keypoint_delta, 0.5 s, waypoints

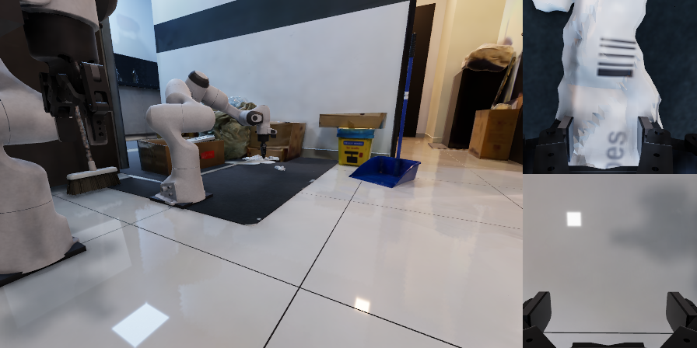R -271 31 353, 1 100 0, -87 0 49, 85. L 13 258 1522, 0 100 -1, 8 -1 -100, 39. Camera 347, 0 24 97, 100 0 0

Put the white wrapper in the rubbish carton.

L349385517502500540500500461
